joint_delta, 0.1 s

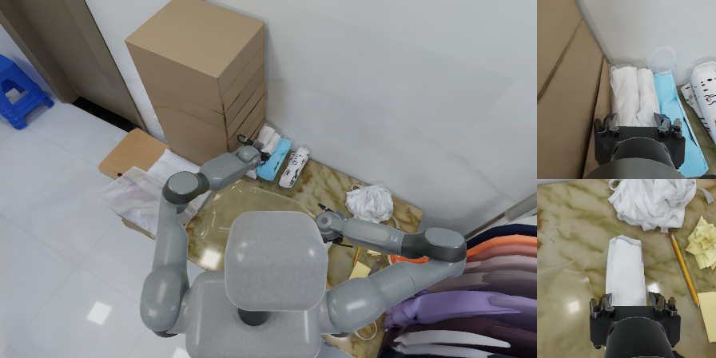R joints 20 23 -87 120 145 17 66, 367 -307 53, 24 -19 -95, -62 -79 1, 72. L joints -20 -83 85 -47 -96 24 -17, 778 -7 111, 69 -18 -70, -47 -84 -25, 74. Camera -103 -16 1359, 50 -2 -87, 0 -100 2

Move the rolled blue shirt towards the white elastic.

R539476519544518490545501 L520476508555509491524501
